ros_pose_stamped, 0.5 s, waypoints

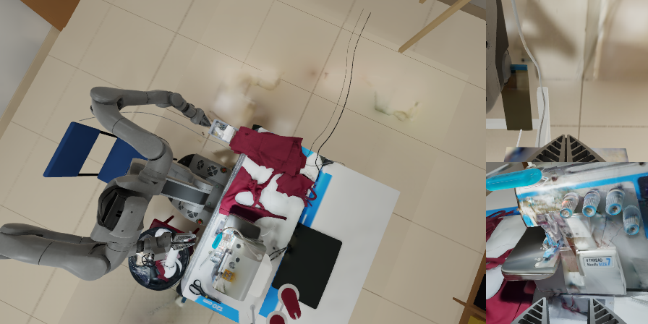R 206 -168 184, 80 32 -50, 23 -94 -24, 33. L -57 494 -47, 48 0 -88, 0 100 0, 0. Camera 310 282 1206, -3 6 -100, 91 42 0
right_pose: {position: {x: 0.2063, y: -0.1678, z: 0.1836}, orientation: {x: -0.866, y: -0.042, z: -0.471, w: 0.164}}
right_gripper: {position: 0.0334}
left_pose: {position: {x: -0.0571, y: 0.4945, z: -0.0470}, orientation: {x: 0.000, y: 0.969, z: 0.002, w: 0.246}}
left_gripper: {position: 0.0000}

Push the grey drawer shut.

right_gripper: {position: 0.0337}
left_pose: {position: {x: 0.0209, y: 0.4951, z: -0.0496}, orientation: {x: -0.002, y: 0.949, z: 0.002, w: 0.315}}
left_gripper: {position: 0.0004}
